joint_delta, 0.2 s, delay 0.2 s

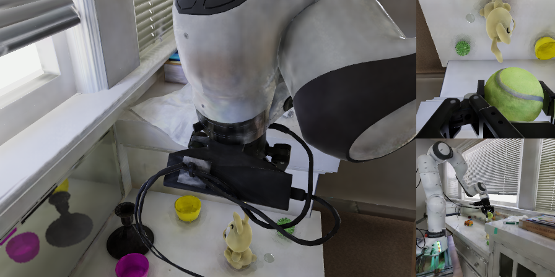R joints 3 -11 17 -143 -32 125 117, 439 50 215, 11 -47 -88, 97 23 0, 62. Camera 273 451 546, 42 -74 -52, -87 -49 0

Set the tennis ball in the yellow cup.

R478759478666257497643460
